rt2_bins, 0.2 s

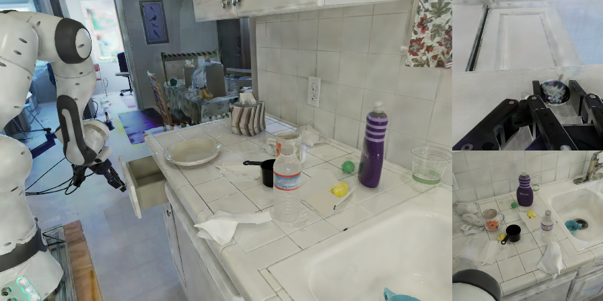R 310 447 -135, 42 0 -91, 12 99 5, 35. Camera 165 -685 460, 46 79 -41, 84 -54 -8

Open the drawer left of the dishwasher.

0 95 132 128 128 128 129 255
